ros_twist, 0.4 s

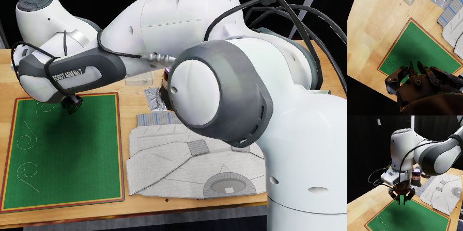R 563 401 90, 3 -1 -100, -76 -65 -1, 19. Camera -8 214 856, 57 -10 -81, -6 -100 8

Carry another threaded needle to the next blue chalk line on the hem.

twist: {linear: {x: 0.013, y: 0.074, z: -0.037}, angular: {x: 0.02, y: 0.01, z: 0.74}}
gripper: {position: 0.019}
